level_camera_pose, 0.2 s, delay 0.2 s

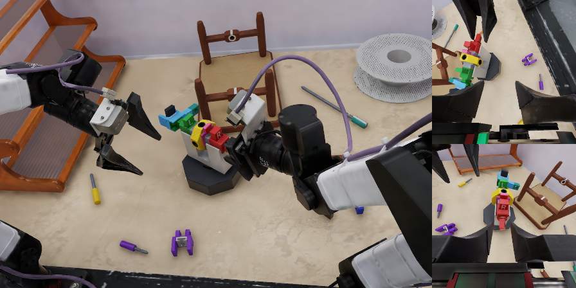R -55 574 519, -74 21 64, 62 -15 77, 41. L -223 549 510, 80 55 -24, -42 23 -88, 77. Camera 701, -12 73 68, 99 16 0
R486643380426521564562485577041 L444637378580555476458523412077

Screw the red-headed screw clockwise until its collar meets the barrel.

R486644380426519564563485577040
